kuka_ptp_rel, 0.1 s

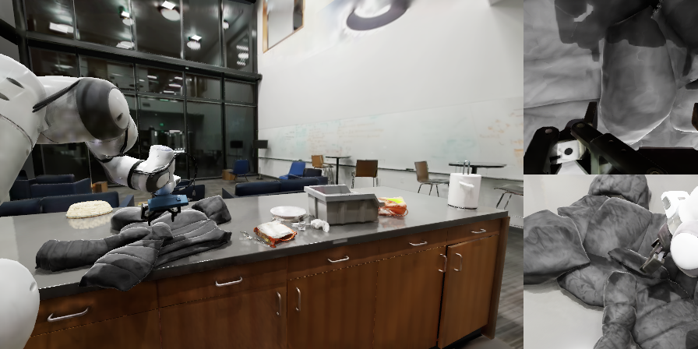R joints 35 39 -3 -87 22 147 -42, 661 451 101, 21 34 -91, -85 52 0, 84. Camera 14 -335 421, 89 43 -13, 44 -90 0

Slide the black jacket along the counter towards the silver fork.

PTP_REL {A1 0.02, A2 0.73, A3 0.01, A4 0.68, A5 0.02, A6 -0.05, A7 0.04}
